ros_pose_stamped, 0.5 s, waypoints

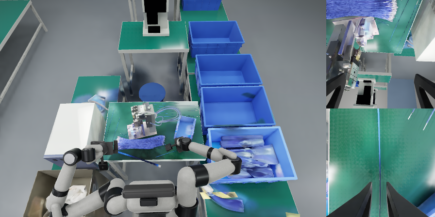R 351 -181 24, -1 0 -100, 97 25 -1, 18. L 275 243 335, 55 -4 -83, 1 100 -4, 89. Camera -90 -46 1288, 53 -2 -85, -3 -100 0
right_pose: {position: {x: 0.3505, y: -0.1806, z: 0.0239}, orientation: {x: -0.611, y: -0.791, z: 0.005, w: 0.003}}
right_gripper: {position: 0.0183}
left_pose: {position: {x: 0.2751, y: 0.2431, z: 0.3347}, orientation: {x: -0.004, y: 0.957, z: -0.022, w: 0.290}}
left_gripper: {position: 0.0891}

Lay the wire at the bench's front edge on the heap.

right_pose: {position: {x: 0.3519, y: -0.1804, z: 0.0095}, orientation: {x: -0.612, y: -0.791, z: 0.003, w: 0.002}}
right_gripper: {position: 0.0198}
left_gripper: {position: 0.0888}
